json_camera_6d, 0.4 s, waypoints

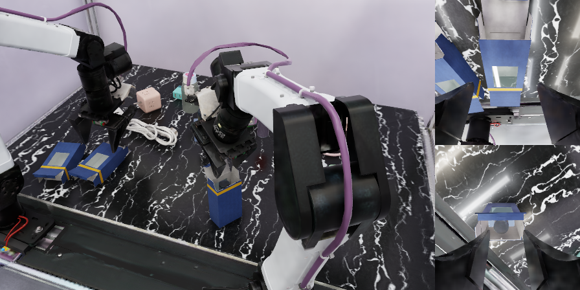R 15 42 759, -23 45 86, 81 -39 43, 44. L -293 -9 922, 2 74 67, 92 24 -29, 86. Camera 651, 0 -78 -63
{"right": {"position": [0.015, 0.042, 0.759], "rotation": [-0.532, -0.801, 0.275, 0.814, -0.394, 0.427], "gripper": 0.044}, "left": {"position": [-0.293, -0.009, 0.922], "rotation": [0.381, -0.623, 0.683, 0.924, 0.242, -0.295], "gripper": 0.086}}

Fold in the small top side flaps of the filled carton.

{"right": {"position": [0.017, 0.068, 0.765], "rotation": [-0.526, -0.790, 0.316, 0.819, -0.369, 0.440], "gripper": 0.029}, "left": {"position": [-0.293, -0.009, 0.921], "rotation": [0.381, -0.623, 0.683, 0.924, 0.239, -0.297], "gripper": 0.086}}
